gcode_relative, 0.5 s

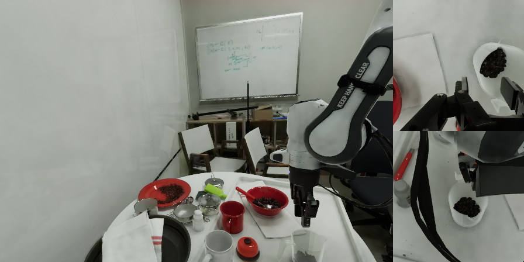R 435 -1 129, -3 6 -100, -46 88 7, 41. Camera 402 562 533, 55 -80 -24, -83 -55 -7

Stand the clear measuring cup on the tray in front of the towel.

G91 G1 X-0.5 Y1.2 Z-25.8 A0.0 B0.0 C0.0 S41.6
